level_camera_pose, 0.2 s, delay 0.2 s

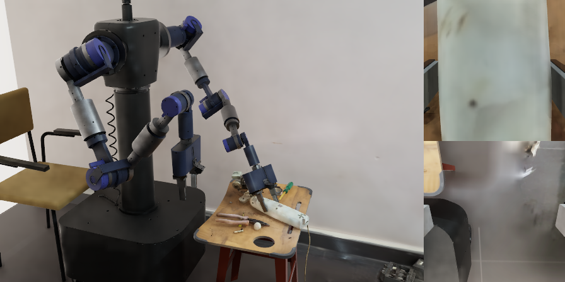R -77 650 1308, 2 100 0, -33 1 -94, 89. L 252 904 1667, 35 85 -40, -74 -1 -67, 69. Camera 937, 0 34 94, 100 0 0
R481663577502600500467501406089 L563726667535585460426499433069

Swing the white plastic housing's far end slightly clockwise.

R480663577 L563726667535585460426499433090
